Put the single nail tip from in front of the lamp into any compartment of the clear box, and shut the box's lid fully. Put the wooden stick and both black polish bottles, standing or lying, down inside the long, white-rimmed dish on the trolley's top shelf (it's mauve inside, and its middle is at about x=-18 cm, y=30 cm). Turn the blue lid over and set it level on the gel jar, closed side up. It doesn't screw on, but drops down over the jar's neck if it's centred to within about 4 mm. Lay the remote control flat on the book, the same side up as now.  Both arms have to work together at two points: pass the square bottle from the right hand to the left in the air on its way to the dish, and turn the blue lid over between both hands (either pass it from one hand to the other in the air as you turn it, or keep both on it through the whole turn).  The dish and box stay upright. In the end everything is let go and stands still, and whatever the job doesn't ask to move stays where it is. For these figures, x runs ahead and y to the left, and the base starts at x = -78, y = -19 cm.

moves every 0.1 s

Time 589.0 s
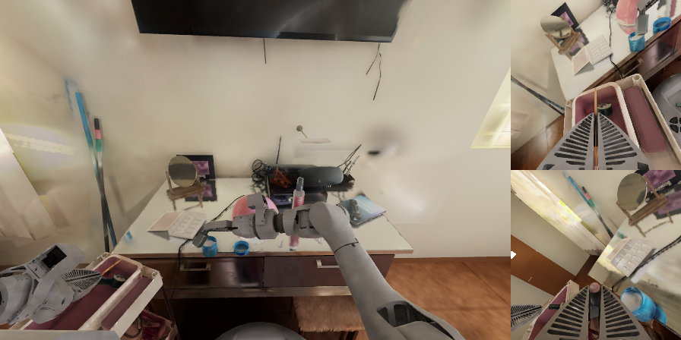C527 R455622382408530525539574554016e545594282 L391621336493573568580545461003e392551195 E500527

R461492495498498505490 L467502482501491499498
R461493496497497505490e487492508 L468505482501491498498
R462493497497497505490e488490510 L474516486501493499498
R465494500497498505490 L482527490500495499498
R463493499497498505490 L488531494500497501498
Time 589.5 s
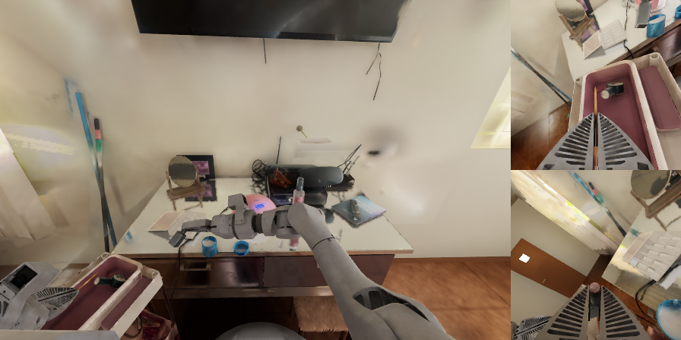C527 R437620381405524519531580551016e538589286 L380629329487573567585543470003e397552189 E500527

R461491498498498505490 L492531498
R462490498498498505490 L496530500
R464492497498498505490 L496528501e505513503
R478494498499498503490e495492508 L496515502501499501518e504510501
R490496499e501497504 L496503502501499500518
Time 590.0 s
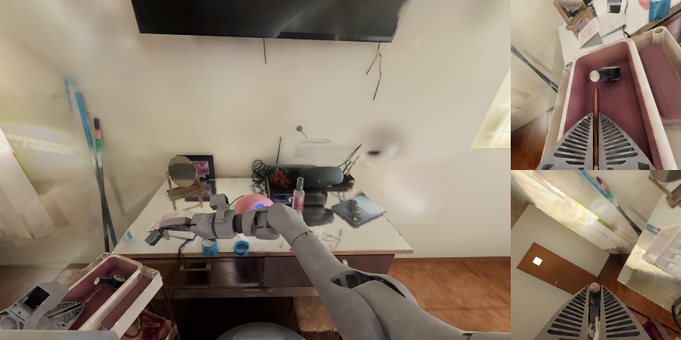C527 R423616379403517515522585548016e532584290 L379641329486573567585543471011e399556190 E500527

R501501504 L497499501501500501515
R500502502
R499502501
hold
hold
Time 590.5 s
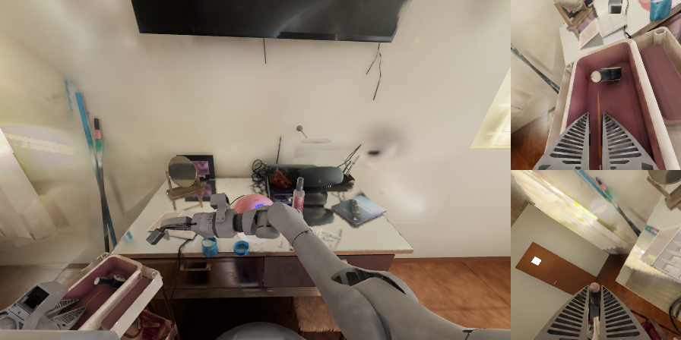C527 R423617380403518515523584549016e532584291 L379641329486572568585544472019e399556190 E500527

L504487494
L509474489
L508481489
L514483497501502497537
L518476504503504496537
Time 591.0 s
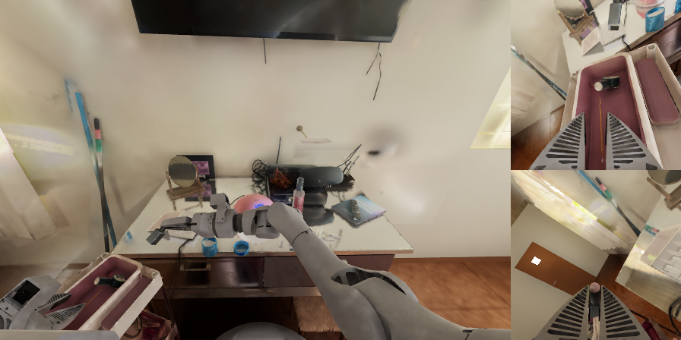C527 R423617380403518515523584549016e532584291 L382631327487571569585544471044e401553186 E500527

Re507503500 L515481505503503497521
Re508504500 L515488514504505496500
R504502503 L517489525506507495500
L519487532509509495500
L521487532509509495500
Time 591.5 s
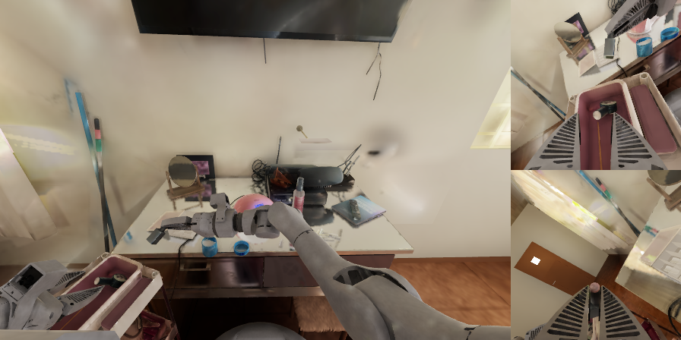C527 R423617380403518516523584549016e534584291 L389624337499564577584542467055e400555188 E500527

L523489530509510494500
L524489530510510494500
L525490530510510494500
L525490529510510494500
Re507503501 L524490527510509494500
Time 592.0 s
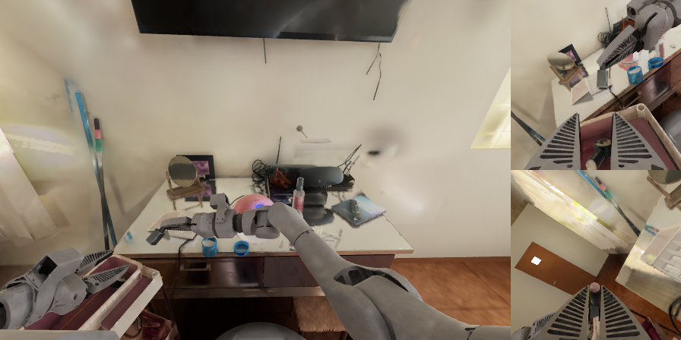C527 R422617379403518515523584549016e534584291 L400621350517550585582540460055e398562195 E500527

Re507503501 L521491523508508495500
R504501504 L517492518507506496500
L510494511504504498500e501511508
L509495509503503498500
L509496509504503498500
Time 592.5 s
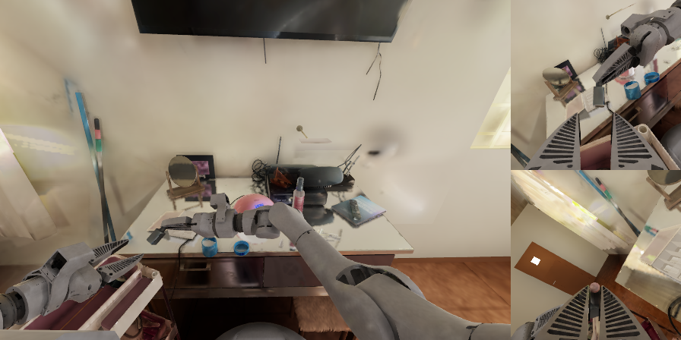C527 R423617380403518516523584549016e536585291 L406619357527541587581539456055e398567200 E500527

L509497508504504498500
L506497507503503499500
L506497506502502499500
L507497505502502499500
L507498505502503499500
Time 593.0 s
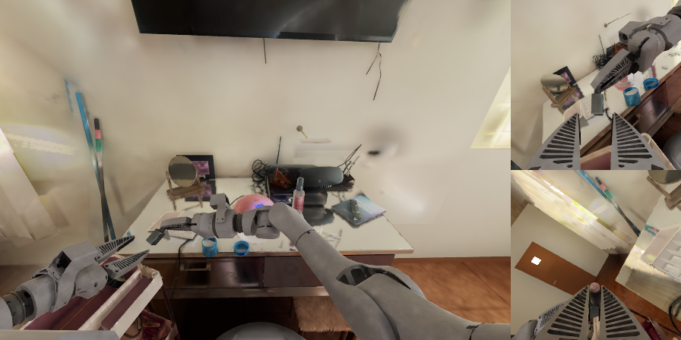C527 R423617380403518515523584549016e536585291 L409619360531537588580540455055e397570203 E500527

L506498505502503499500
Re506502501 L505497505
Re506502501 L504497503
R503502503 L503498501
L502498501
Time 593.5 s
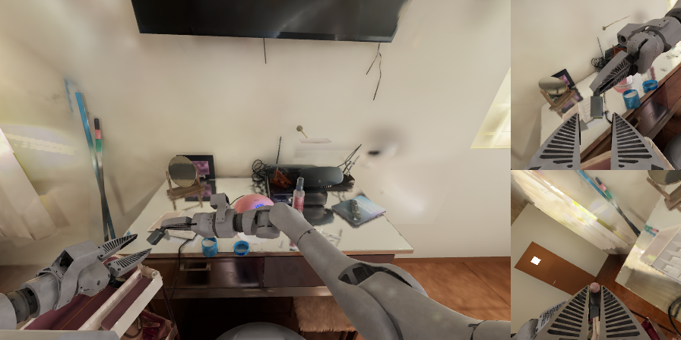C527 R423617380403518516523584549016e537585292 L410618361532536588580540454055e397571204 E500527

L502498501
L502499500
hold
hold
hold
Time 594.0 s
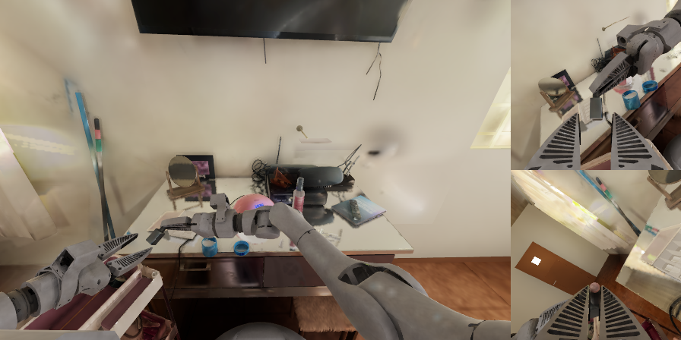C527 R423617380403518515523584549016e537585292 L411618361533536588579540454055e397571205 E500527

hold
L504503508501500499500
L507505516
L505504522502500500500
L504505522
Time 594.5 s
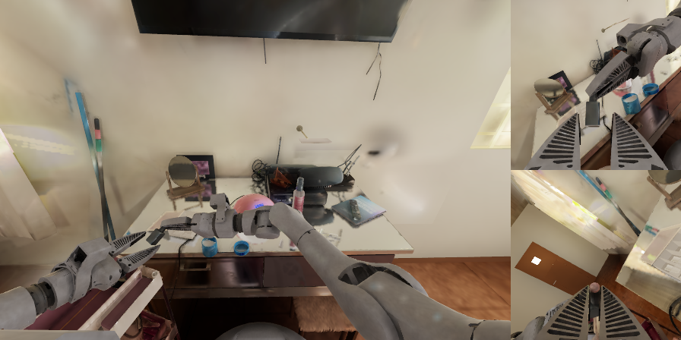C527 R423617380403518515523584549016e538585292 L415620367535534587580538453055e397574209 E500527

L503504520
L502503518
L499502511501500501463
L496501505501500501463
L497500501501500501480
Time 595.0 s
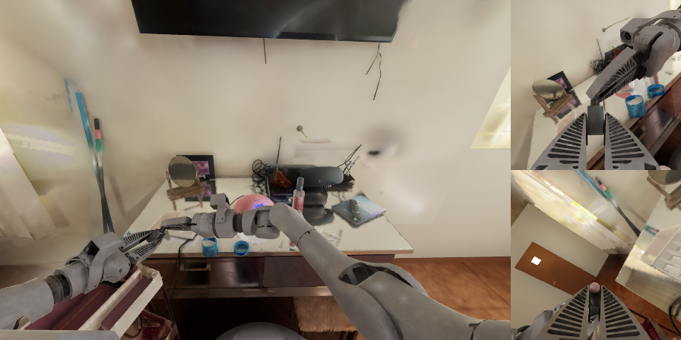C527 R423617380403518515523584549016e538585292 L416622372535533588580539454030e396576215 E500527

L498499500500500501489
L498500500500500501490
L498500500500500501490
R500500500500500500525
R500500500500500500525
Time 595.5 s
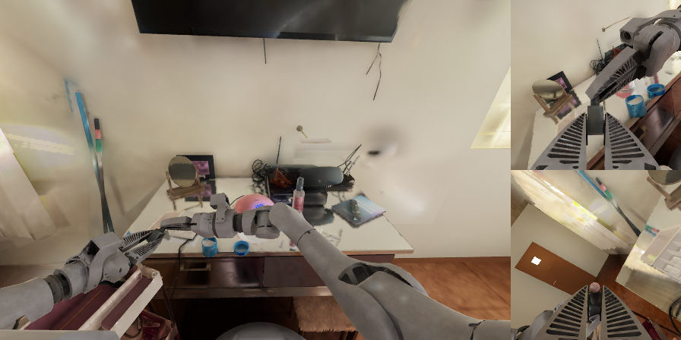C527 R423617380403518516523584549029e538585292 L416622372535534588580539454030e396576215 E500527

R500500500500500500519
hold
hold
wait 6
R512498498 L496500488497499499490
R523495496 L491499477494498498490
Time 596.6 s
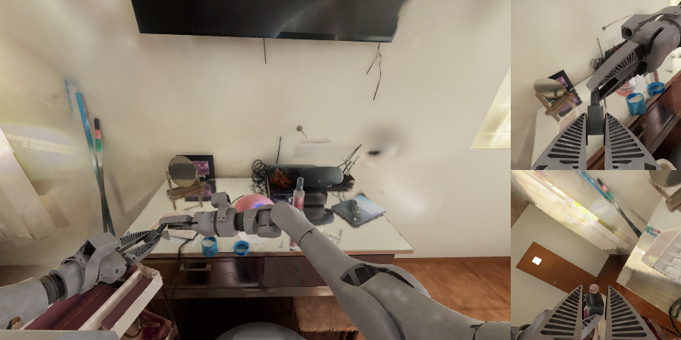C527 R425615380403517515523584550039e539586292 L413621370534536587580539454030e396575212 E500527

R533499494 L491501468492498496490
R535502493500500498500 L490503465491498496490
R535509497504498494540 L489504465490498496490
R534515500508495491540 L490504465490498496490
R533519503510493489525 L489504465490497497490
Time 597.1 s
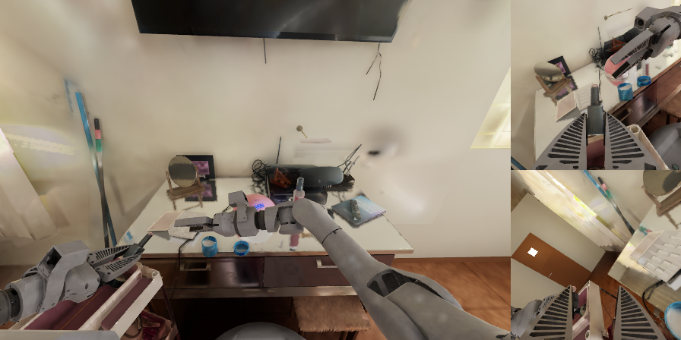C527 R441618378404524512527578557076e550590291 L406621354532547582583528452030e396566201 E500527

R533519508512493488506 L489504466489497497490
R532519511513494488500 L488505466488498497490
R532518511513494488500 L487505466488498497490
R532517510512494487500 L486505467487497498490e500483488
R533515510512494486500 L486506468487497498490e498483491
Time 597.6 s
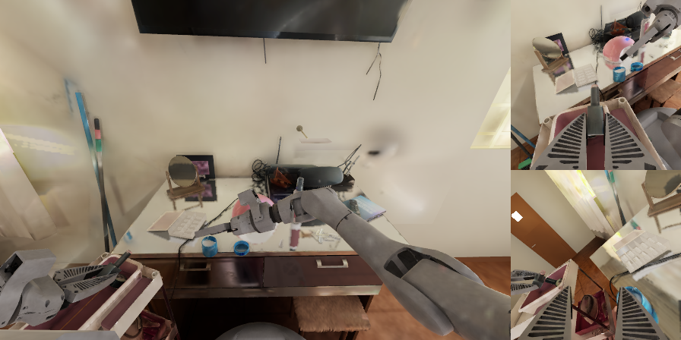C527 R455628381410543508534558574079e561586297 L398622338529562573586516452030e395556194 E500527

R533514510512494486500 L485506470486497499490
R533514510511494485500 L483507470484497500490
R532514510511495484500 L483507471483498500490
R532513509511495484500 L483508471483498500490
R533514507510495484500 L484515475485497501490
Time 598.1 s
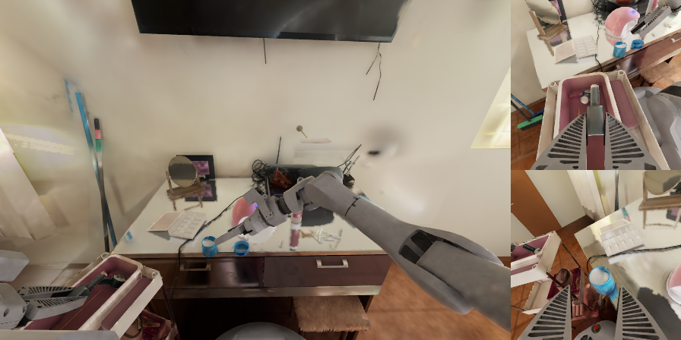C527 R470635385423563510538532587079e570582301 L387625324525579556588505453030e389546196 E500527

R534513508509496483500 L487521478486498501490
R521507505505498490500 L493514487492499500490
R518505505505498491500 L497515494496499500490
R520509504505498489500 L499520496
R521507506506498489500 L498521498
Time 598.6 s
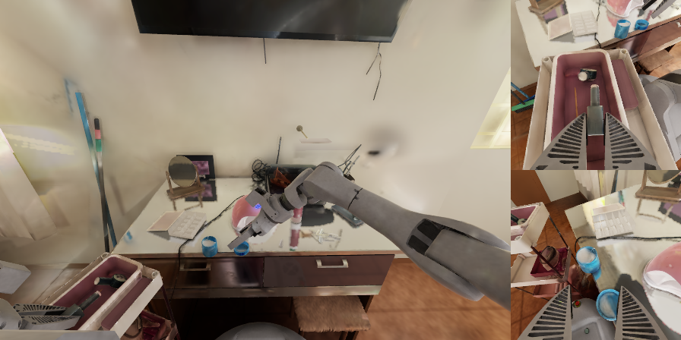C527 R480639386436576513537516591079e574578303 L385635319524585547589500454030e386543199 E500527

R514504505504499494500 L498511501
R512504503503500495500 L498508501
R512505503503500494500 L499509501
R512505502502499494500 L499509501
R510504503502499495500 L499507502
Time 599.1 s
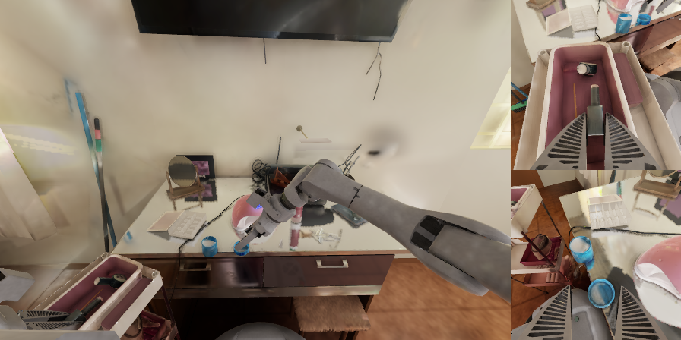C527 R485641388443581516537508593079e576577304 L384639319524585547589500454030e386544200 E500527

R509503502502500495500 L500506502
R509503501502500496500 L500505502
R509503502502499496500 L499505501
R509504502502499496500 L499506501
R505501502501500497500 L500504501
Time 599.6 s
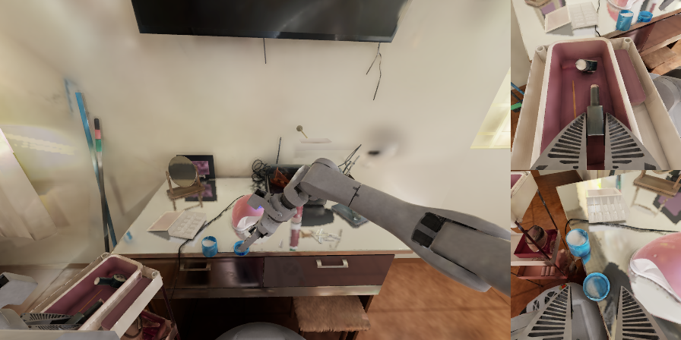C527 R488642388448583518536503593079e577576305 L384642319524585547589500454030e386545200 E500527

R504501500 L500501502
R502501500
R502501500
R502502500
R502502500
hold
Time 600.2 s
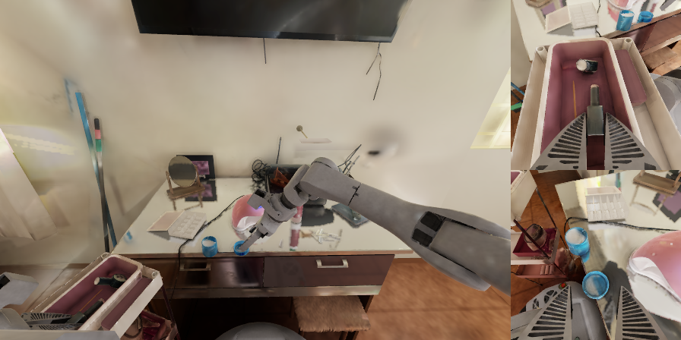C527 R489643389449584518536502593079e577576305 L384642319523585547589501455030e386546200 E500527

hold
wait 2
R495508501500502500500 L500500500499500500514
R490516503500505500500 L500500500499500500513
R486521502499505500500 L500500499499500499510
R486521502499504500500
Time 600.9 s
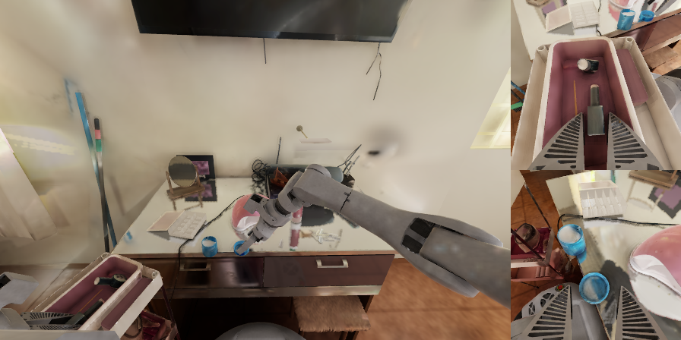C527 R486649390451585521542502591079e572578304 L384642319523585547589500455040e386545200 E500527

R488517502 L500485497
R488514502 L498470494
R492507501500500501466 L503466493499500497540
R495502500500500501466 L509467495498499494540
R497500500500500501483 L508478498498499494523
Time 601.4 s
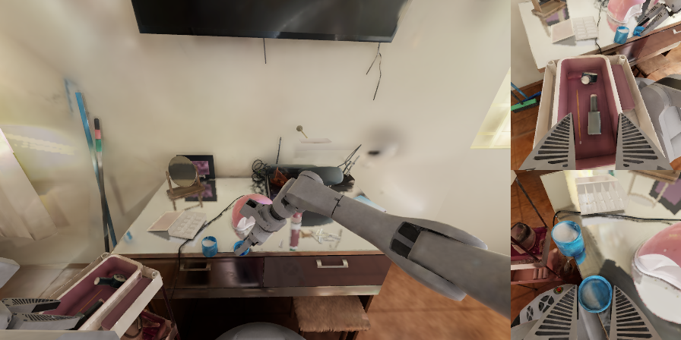C527 R483654391451585521543502590057e568580303 L384628318527584547590496456077e386542200 E500527

R498499500500500501490 L515487506496498490500
R498499500500500500490 L523489515495497485500
R499499500500500500490 L527487521496497482500
L527487522496496482500
R500485501500500501490 L525486522496496482500
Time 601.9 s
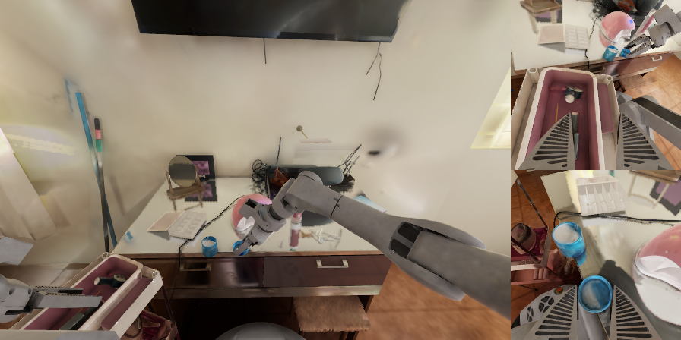C527 R482653391451584521543502590057e568580303 L396623325546578543587469462079e381544210 E500527

R500470501500500502490 L525486522496497482500
R500475500 L514490514497498490500e492494519
R499474499499502507490 L515490515497497490500e493492519
R497467498498504513490 L520492516495497486500
R500481496499503509490 L513494512497498490500
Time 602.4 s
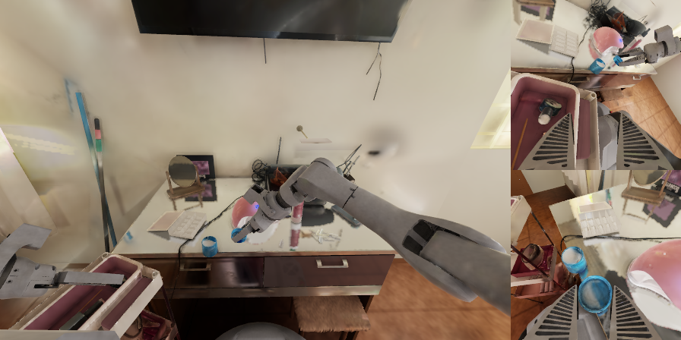C527 R482638392442578523545507589057e573579303 L406620333562568540579447469079e377544222 E500527

R500490494498503510490 L513491516497497490500
R497484496498504516490e517511483 L522491518494496486500
R497483496498505518490e517514479 L523489524494495484500e495497530
R499484497498505518490 L523488526494494484500e495494530
R496485495498503519490 L520491526493494485500
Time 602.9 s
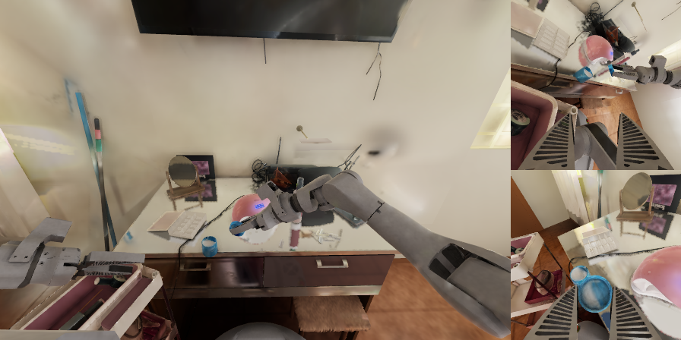C527 R481629391424560526548523585057e579585294 L418618341575554539564425481079e376544234 E500527

R494485494498502519490 L520490526493495485500
R494486494498502519490 L521488528493494485500
R494485494498502519490 L521488529493494485500e500496531
R493485494499501520490 L522488528493494485500e500495532
R492484495499501520490 L516490530493494487500
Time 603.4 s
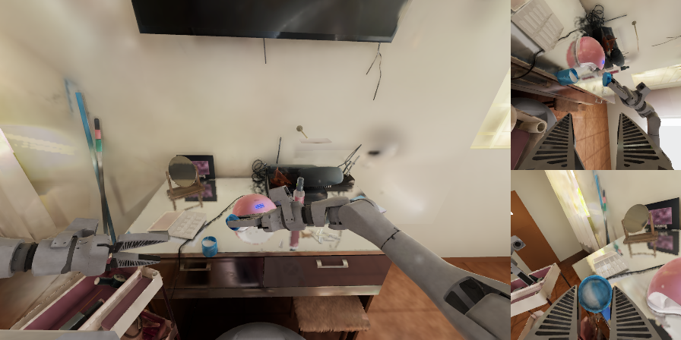C527 R479621390410533528540539583057e579592285 L432616352584538539541409500079e376546249 E500527

R492485496499501520490 L519489530493494486500
R491484496499500520490 L521486531493493484500
R491483496499500520490 L523487529493493484500e506511524
R492482497500501520490 L523490527492494484500e506508525
R492483497500500521490 L518491530492494486500
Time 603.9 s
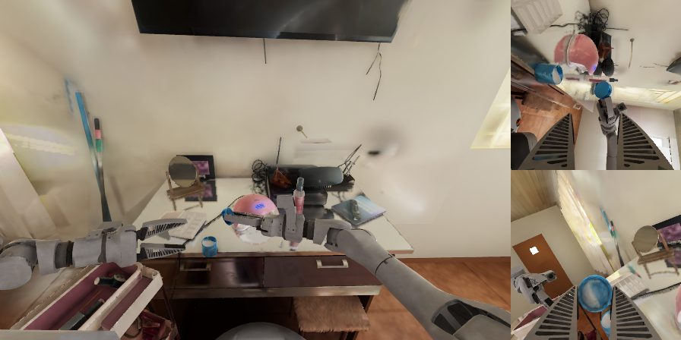C527 R475613388404501529525551582057e571596280 L444614364588521544514403518079e379553261 E500527

R492483497500500521490 L520489531492494485500
R494487500500500512490 L513492518496496491500
R495486501501500511490 L512494515496497492500
R496484501501500513490 L513496517494496491500e505503513
R495486500501500512490 L513497517494496491500e505502514
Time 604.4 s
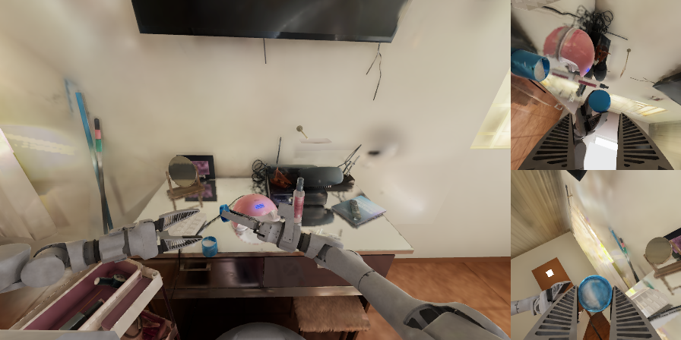C527 R473609387406479528512556582057e561596282 L453612372587509548494405530079e382558268 E500527

R496488501501500507490 L504495513498497496500
R498491502501500503490 L503497511499498497500
R500493502 L506498510497498495500
R501494502 L506498510497498495500
R501495501 L504498508498498496500
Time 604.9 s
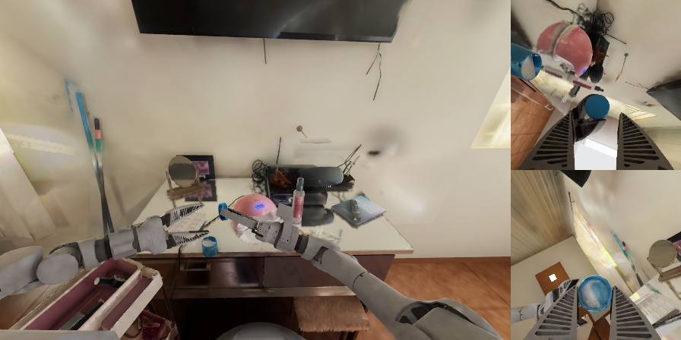C527 R472608387407475528510556582057e558595283 L457610376587505550486407534079e384560271 E500527

R501495501 L503499507498498497500
R500496501 L503500506498498497500e500497505
R500497501 L504500506498498497500e500497505
L501495509499498498500
Re507500500 L500496507
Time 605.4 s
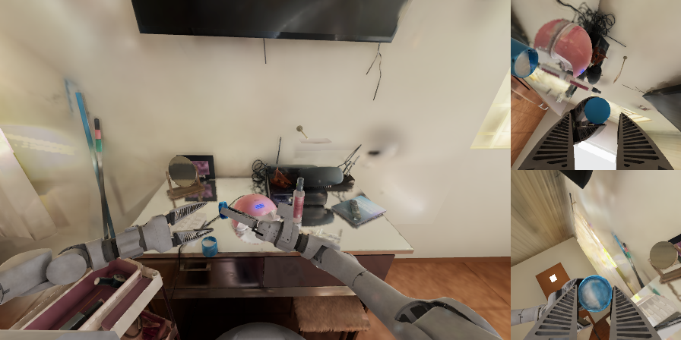C527 R472606387408474528509556582057e558595283 L459610378586503552481409536079e384560272 E500527

Re506500500 L500499503
R502503501 L499500502
R500502500
R498503498 L498500501
R498503498 L498500501
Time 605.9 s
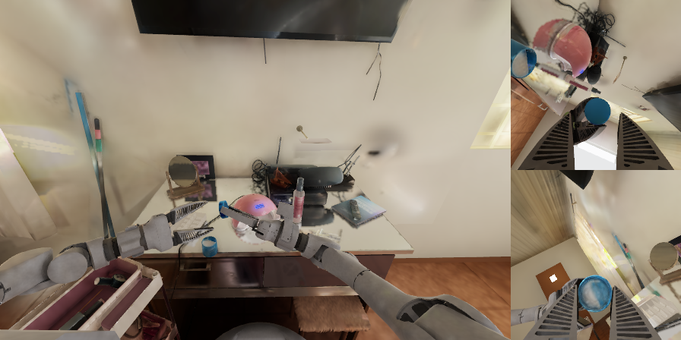C527 R472606388407474528510556582057e559595284 L459610379586503552481409536079e384560273 E500527

hold
hold
hold
hold
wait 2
L508500506499502499500
